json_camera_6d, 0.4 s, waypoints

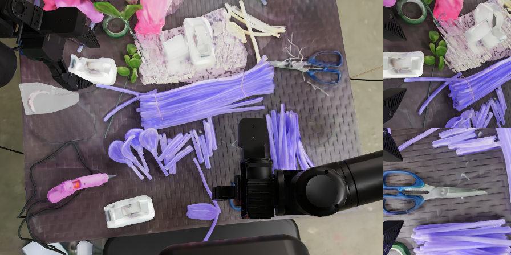R 117 142 1030, -1 19 98, 100 -1 1, 93. L -215 -133 1045, 42 23 88, -16 97 -18, 78. Camera 1055, 0 -18 -98
{"right": {"position": [0.117, 0.142, 1.030], "rotation": [-0.010, -0.982, 0.189, 1.000, -0.008, 0.009], "gripper": 0.093}, "left": {"position": [-0.215, -0.133, 1.045], "rotation": [0.895, 0.066, -0.441, -0.159, 0.971, -0.177], "gripper": 0.078}}

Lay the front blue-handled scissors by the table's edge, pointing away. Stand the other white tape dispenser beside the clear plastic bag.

{"right": {"position": [0.119, 0.142, 1.040], "rotation": [-0.011, -0.982, 0.187, 1.000, -0.012, -0.002], "gripper": 0.054}, "left": {"position": [-0.215, -0.129, 1.061], "rotation": [0.896, 0.060, -0.441, -0.155, 0.971, -0.182], "gripper": 0.037}}
